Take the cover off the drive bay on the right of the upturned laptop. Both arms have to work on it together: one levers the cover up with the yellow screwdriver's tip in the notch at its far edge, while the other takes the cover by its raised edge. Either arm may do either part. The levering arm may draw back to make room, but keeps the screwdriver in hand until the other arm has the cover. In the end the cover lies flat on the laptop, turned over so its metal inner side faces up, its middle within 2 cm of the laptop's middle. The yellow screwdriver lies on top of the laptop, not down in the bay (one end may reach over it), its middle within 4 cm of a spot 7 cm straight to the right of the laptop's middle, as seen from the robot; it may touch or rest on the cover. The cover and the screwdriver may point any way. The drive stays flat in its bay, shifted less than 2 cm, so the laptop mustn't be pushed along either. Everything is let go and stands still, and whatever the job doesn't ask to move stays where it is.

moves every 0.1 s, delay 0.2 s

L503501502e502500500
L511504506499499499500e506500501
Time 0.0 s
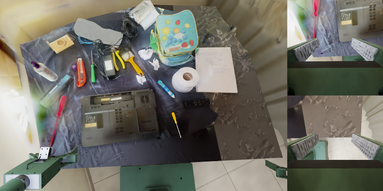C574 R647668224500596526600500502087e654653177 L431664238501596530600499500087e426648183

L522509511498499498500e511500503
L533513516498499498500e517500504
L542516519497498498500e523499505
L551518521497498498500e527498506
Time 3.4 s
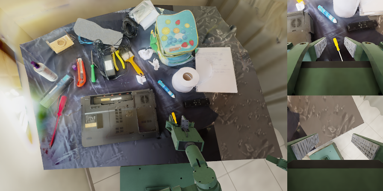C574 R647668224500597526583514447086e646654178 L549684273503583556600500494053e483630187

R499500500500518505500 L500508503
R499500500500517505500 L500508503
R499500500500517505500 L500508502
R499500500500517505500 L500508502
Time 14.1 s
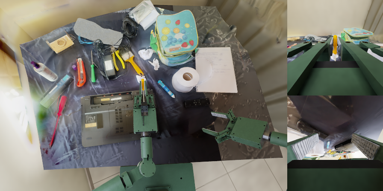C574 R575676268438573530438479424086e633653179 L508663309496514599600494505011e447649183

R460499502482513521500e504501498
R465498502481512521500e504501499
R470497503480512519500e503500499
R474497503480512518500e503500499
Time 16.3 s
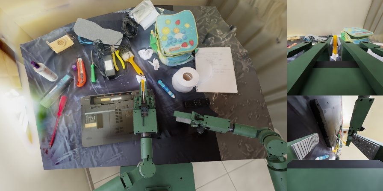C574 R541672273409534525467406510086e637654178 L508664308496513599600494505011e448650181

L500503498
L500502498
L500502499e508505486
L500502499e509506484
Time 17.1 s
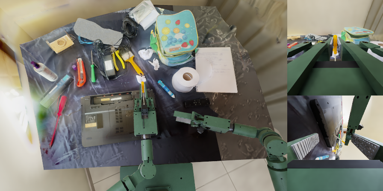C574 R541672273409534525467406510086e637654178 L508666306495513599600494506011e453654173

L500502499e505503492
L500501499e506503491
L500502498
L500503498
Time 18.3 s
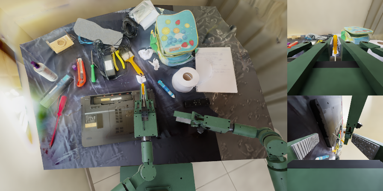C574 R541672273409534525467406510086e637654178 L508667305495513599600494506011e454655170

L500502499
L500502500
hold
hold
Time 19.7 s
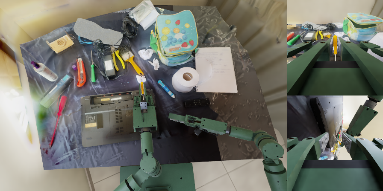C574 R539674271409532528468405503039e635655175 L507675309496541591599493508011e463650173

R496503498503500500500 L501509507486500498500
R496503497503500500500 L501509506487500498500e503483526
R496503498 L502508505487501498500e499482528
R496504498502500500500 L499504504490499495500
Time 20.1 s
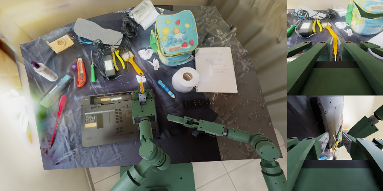C574 R537675271409531529468405499039e634656172 L507680312497560580599491510011e468644180

R496503498503500500500 L497500501493496492500
R496503498502500500500 L495499496496494490500
R496503498502500500500 L494496494499492487500e490509495
R496503497503500500500 L493498491501491487500e488513491
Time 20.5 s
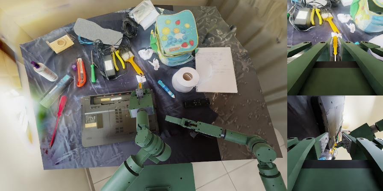C574 R535677270409529531468405495039e633657170 L504681312501569572596479519010e467642185

R496503497 L493498491502492489500
R498502499 L497500493500496493500
R498502499502500500500 L498500494501495494500
R497502499 L497500492501492493500
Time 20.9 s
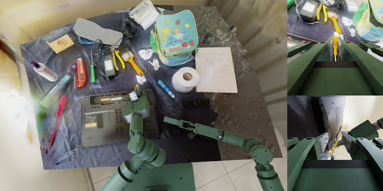C574 R534678269409528531468406492039e633657169 L501681308502567574589465529011e465645181

R497502498501500500500 L498501492500494494500e495505495
R498502499502500500500 L499500494501495495500e492505498
R498502499 L498500494501494495500
R497502498501500501500 L498500493500494495500
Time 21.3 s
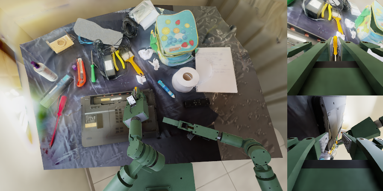C574 R533679269409527532468406490039e632657168 L500681305500566575582457538011e465647177

R498501499 L499500495500496496500
R499501499501500500500 L501500495500497497500
R498501499 L501499494500497498500e496501502
R498502499 L502499495499497497500e494501504
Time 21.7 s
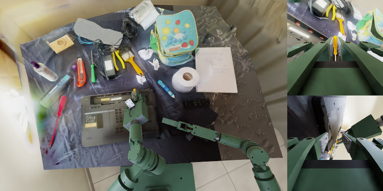C574 R532679268409526533469406488039e632657167 L499681302497566575576453544011e465648176

R499502499501500500500 L501499497499498498500
R499501499 L501498497500498498500
L502499497
R499501500 L503500497
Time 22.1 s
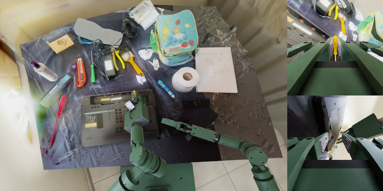C574 R532680268409526533469406487039e631657167 L499681301496566575573451547011e465649176

R498501499501499500500 L502499497499499499500e496499505
L502499498e495499507
L503498499499500499500
R499501500 L503499498
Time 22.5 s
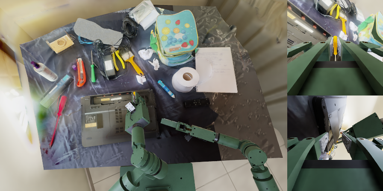C574 R531680268409526532469406486039e631657167 L499681300496567574572451549011e464649176

R499501500501500500500 L502498498499500499500
R499501500 L502499498
R499501499 L503499498499500499500
R499501499 L503499498e495499505
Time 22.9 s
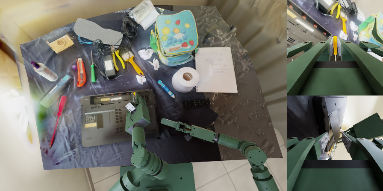C574 R531680268409525533469406485039e631657166 L500681299496568573571450550011e464648177

R498501499502500500500 L503499498499501498500e493499506
R498501499 L502498499499501498500
R498502499 L502498499498500499500
R498502499501500500500 L502499498
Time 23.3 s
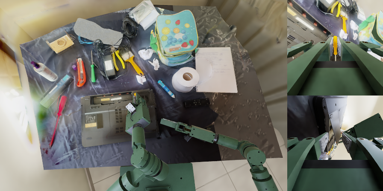C574 R531681267409525533469406484039e631657166 L500681298497570572570450551011e463648178

R498501499 L503499499
L502499499
L502499500e497499503
Le497499504
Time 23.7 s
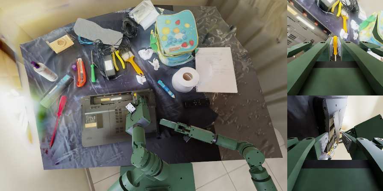C574 R530681267409524533469406483039e631658166 L500681297497570571569450552011e463648178

hold
hold
hold
hold
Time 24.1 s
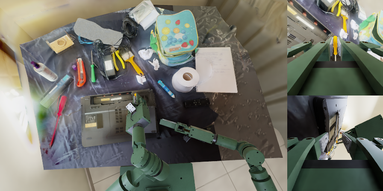C574 R530681267409524533469406483039e630658165 L501681298497570571570450552011e463648179

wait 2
R496500500501500500500
R492500500501501499500
R492500500
R493500500
R493500500
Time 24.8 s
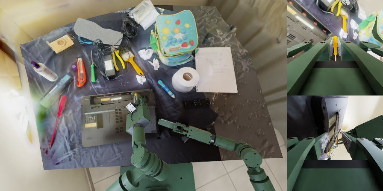C574 R527681267409525534468407483039e629657165 L501681298498570571570450552011e463648179

R494499500500500499500
R495499500
R495499500
R495500501
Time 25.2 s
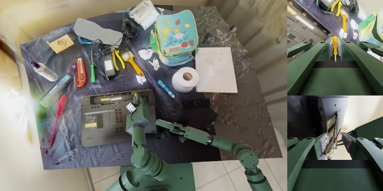C574 R525681267410526534467407482039e627657165 L501681298498570571570450552011e463648179

R496500501500500499500
R496499500
R496499500
R497500500
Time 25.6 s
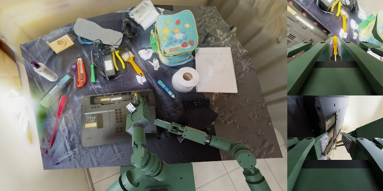C574 R523681267410526534466408482039e626657166 L501681298498570571570450552011e463648179

hold
R498499500
R497499501
R498500501
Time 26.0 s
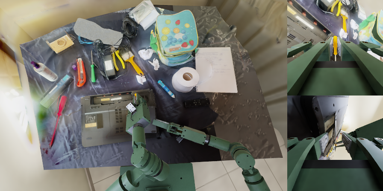C574 R522681267410527534466408482039e626657166 L501681298498570571570450552011e463648179

R498500500501500499500
R498500500
R498500500
R498500500
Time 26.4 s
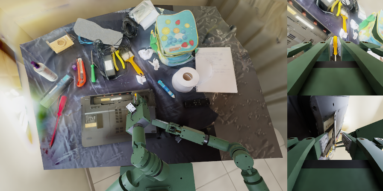C574 R521681267410527535465408481039e625656166 L501681298498570571570450552011e463648179

R498499500
R498499500
R497500500
R498500500
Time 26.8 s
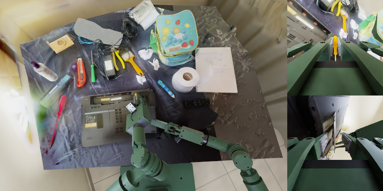C574 R520681267410527534465408481039e624656166 L501681298498570571570450552011e463648179

R499500501500500499495
R500500501500500499495
R500499500500500500495
R500499500500501500491
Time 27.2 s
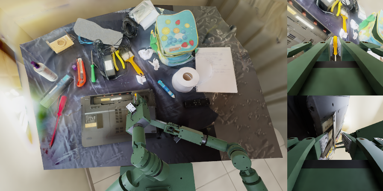C574 R519681267410528535465408481034e624656166 L501681298498570571570450552011e463648179

R500500500499500500495
R500500500499500500491
R501499501500501500491
R500500499500500500495
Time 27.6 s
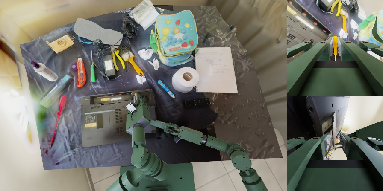C574 R519681267410528535464408482026e624656166 L501681298498570571570450552011e463648179

R500500500500500500491
R500500500500500500492
R500500500500500500492
R500500500500500500495
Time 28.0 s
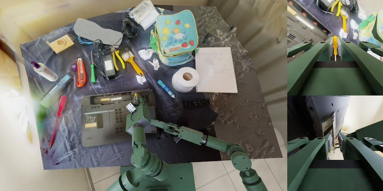C574 R519681267410528535465408482009e624656166 L501681298498570571570450552011e463648179

R500500500500500500495
hold
hold
hold
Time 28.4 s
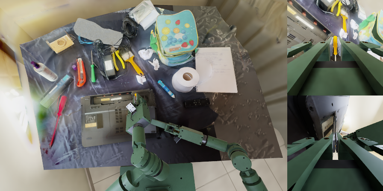C574 R519681267410528535465408482001e624656166 L501681298498570571570450552011e462647180

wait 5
L489501517e495495511
L467501549e484485530
L461497553e483482533
L480495525e492491516
L496499504
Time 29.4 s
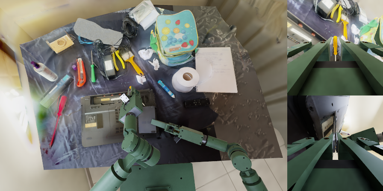C574 R519681267410528535465408482001e624656166 L489681313498570571570450552011e458644186

hold
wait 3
L496499500499500500500e498499502
L485497498497502503500e492499505
L472494496496505507500e484498507
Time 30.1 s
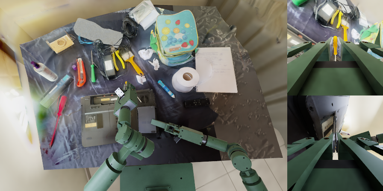C574 R519681267410528535465408482001e624656166 L488681313498571571569450552011e455643189

L462490494495506509500e478498510
L457486491493509511500e473495512
L455482487492512512500e469493513
L455479483493514512500e466492512
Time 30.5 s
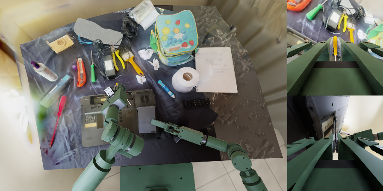C574 R519681267410528535465408482001e624656166 L473677309495577564581466548011e446641192

L459477480493516512500e466491511
L463477478493516512500e469489511
L467477478494516511500e471488509
L473480480494515510500e476489507
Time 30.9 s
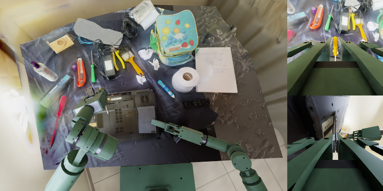C574 R519681267410528535465408482001e624656166 L455668299494584555595488529011e433638196

L481485485496511507500e483491505
L489490492498506504500e489495502
L496496497499503502500e496498501
hold
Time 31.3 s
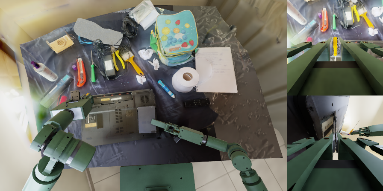C574 R519681267410528535465408482001e624656166 L446661292494587549599500513011e425634199

hold
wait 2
R500496500
R500491500
R497489500504498497500
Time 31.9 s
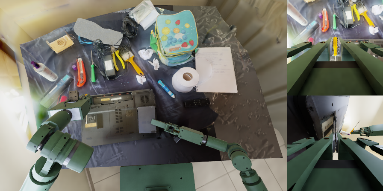C574 R519679267410528535465408482001e624656166 L446661292494587549599500512011e424634199

R494489501509497494500
R494489501509497493500
R493489500509497492500
R492489501511496491500
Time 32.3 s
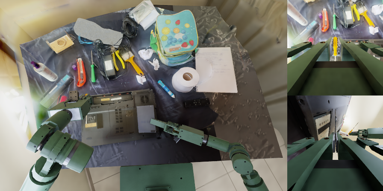C574 R517675267412532535458415470001e624655168 L446661292494587549599500512011e424634199

R494492500508497494500
R494492501509497493500
R492491501511496491500
R494492500508497494500
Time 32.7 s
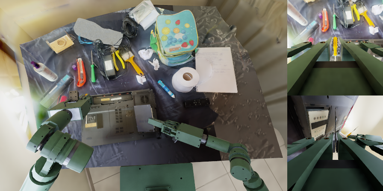C574 R514671267414537535450426455001e623654170 L446661292494587549599500512011e424634199

R493493500508497493500
R491492501512496490500
R494493501508498494500
R494494500508497494500
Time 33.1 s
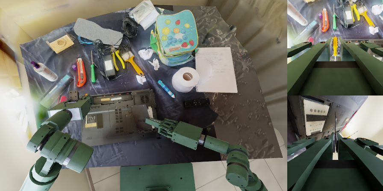C574 R511668267416541537445439443001e621653172 L446661292494587549599500512011e424634199

R491493500512495490500
R490492501513496489500
R489493501513496490500
R489494501513495490500
